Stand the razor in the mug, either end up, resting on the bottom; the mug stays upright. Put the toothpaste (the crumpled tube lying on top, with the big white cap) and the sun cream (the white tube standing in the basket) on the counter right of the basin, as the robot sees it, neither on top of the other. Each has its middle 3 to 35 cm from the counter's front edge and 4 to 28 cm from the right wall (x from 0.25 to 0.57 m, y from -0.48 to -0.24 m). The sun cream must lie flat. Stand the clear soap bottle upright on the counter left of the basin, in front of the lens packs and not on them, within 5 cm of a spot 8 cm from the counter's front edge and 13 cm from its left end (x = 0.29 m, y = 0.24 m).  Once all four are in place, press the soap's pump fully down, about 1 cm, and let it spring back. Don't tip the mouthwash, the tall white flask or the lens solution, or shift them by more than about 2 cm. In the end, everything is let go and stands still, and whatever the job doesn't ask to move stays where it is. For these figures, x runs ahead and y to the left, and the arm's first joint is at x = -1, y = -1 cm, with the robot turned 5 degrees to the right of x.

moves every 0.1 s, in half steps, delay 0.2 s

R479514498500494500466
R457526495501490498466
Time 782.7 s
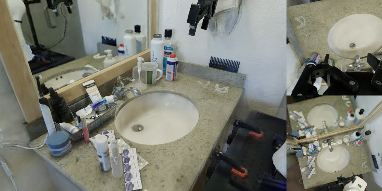C530 R551542432493599515434506425088e631453333

R433540493501480496470
R417548493501474496480
R412552496501470496490
R409550502502466494500
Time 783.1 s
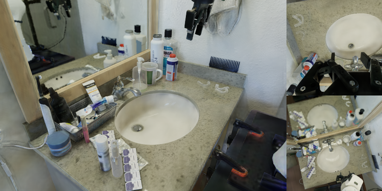C530 R544547430494599514439507421054e628452336

R408546503502466494500
R407544505504466495500
R405544506503466497500
R405544506503466497500
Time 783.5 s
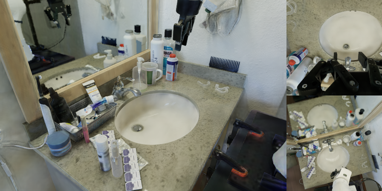C530 R533555428495599514452510413054e620451343

R407546505504466495500
R407546505504466495500
R405546504504464495500
R405546506504464495500
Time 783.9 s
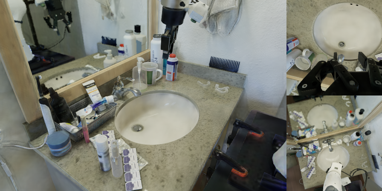C530 R519563427495599514469512406054e609451350

R405546506504464495500
R407548508504466495500
R405548506507466495500
R404550508507466495500
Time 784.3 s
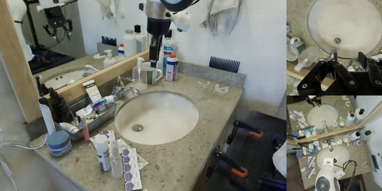C530 R509570425495599514483513402054e600453355

R404550508507464495500
R404550508507464495500
R404548508507464498500
R403548507507466498500
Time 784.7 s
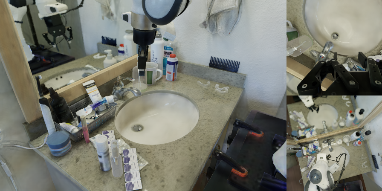C530 R496578424495599515501515401054e588457361

R404548505507466498500
R404548505508466496500
R401546505507468498500
R400546504507468498500
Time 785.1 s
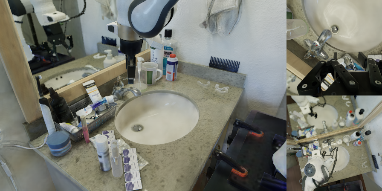C530 R485585423495599516514517402054e580461365

R401542505507470498500
R407538505507474498500
R421530507506478500500
R434526507506482500500
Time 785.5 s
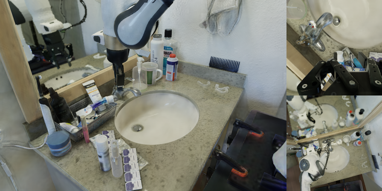C530 R472592421494598517528518406054e570468368

R445522509504484501500
R455518509504486501500
R461516509504488501500
R464512509504488501500
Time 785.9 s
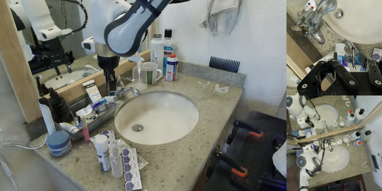C530 R467596421493598518533519408054e565472369

R469508508504490501500
R472508508504492501500
R477512509503492503500
R479514509503494503500
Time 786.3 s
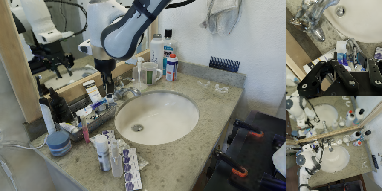C530 R464598421493598518535519409054e563474370

R481512510503494503500
R482508509503494503500
R484502510503494503500
R484498510504494501500
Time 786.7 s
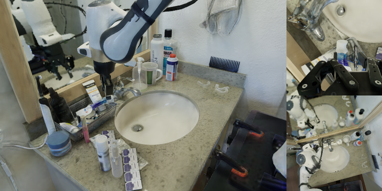C530 R463600421493598518536519409054e562476371

R485496508504494501500
R485496508503494503500
R489498507
R492500504
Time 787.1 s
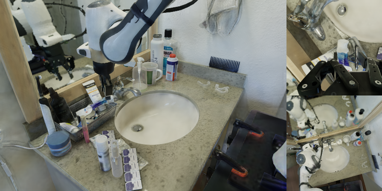C530 R462600422493598519537520409054e561476371

R496502502
hold
hold
hold
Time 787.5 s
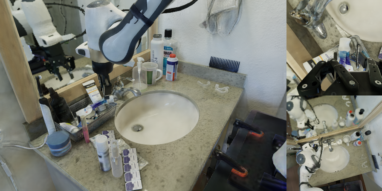C530 R461600422492598519538521410054e561477371

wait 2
R498516506
R494530510
R494534513
R494538513
R496536515
R496530515
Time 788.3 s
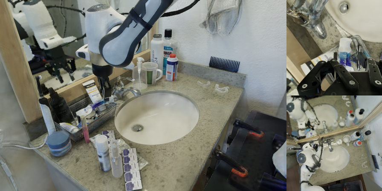C530 R461604423491598519539521410054e559479373

R497524513
R498518512
R501516508
R505516507
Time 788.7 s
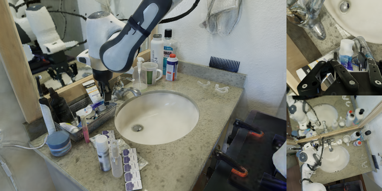C530 R460608424491598519539520410054e558481374

R508516506
R508512506
R506508505
R506504505
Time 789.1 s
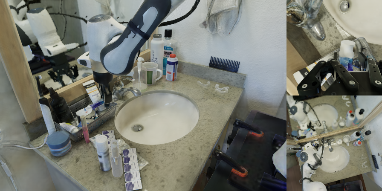C530 R460610424491598519539520410054e557483374

R506500505
R506500505
R506500505
R505500504
R504500501
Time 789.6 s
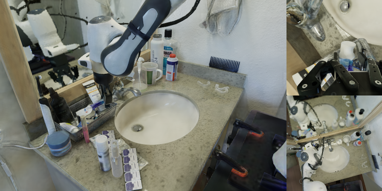C530 R461611424491598519539521410054e557483374

hold
hold
R503500497
R503500497
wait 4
R501498498501502498460
R501498498501502498460
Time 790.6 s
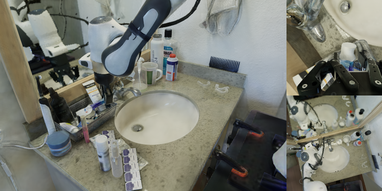C530 R461611425491598519539521410054e557483374

R501498498501502498460
R501498498498502499460
R501496498498502499464
R503496500498502499464
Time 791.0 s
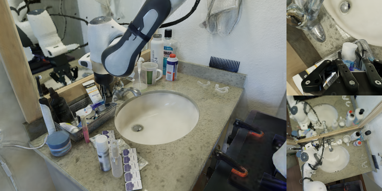C530 R461611424492598519538521410036e557483374

R505470497498502499464
R508446494
R522422492
R537410487498504499490
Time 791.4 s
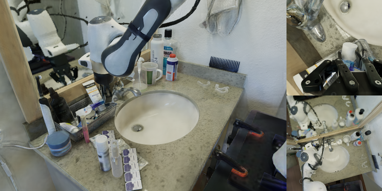C530 R461608425491598520538522410036e558480373

R564418486497508500490
R584430487494512500490
R601448492494516500490
R607456494494516500490
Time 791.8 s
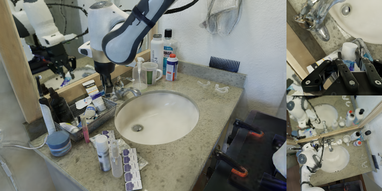C530 R467597425491597521534523409035e565473371

R609466495495518503490
R606470495495518506490
R605478497496516507490
R602484500496516507490
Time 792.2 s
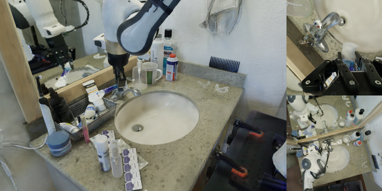C530 R482592426494598521526522406035e574466368

R599490500496516507490
R598494502498516509490
R595498505498516509490
R595502505498516509490
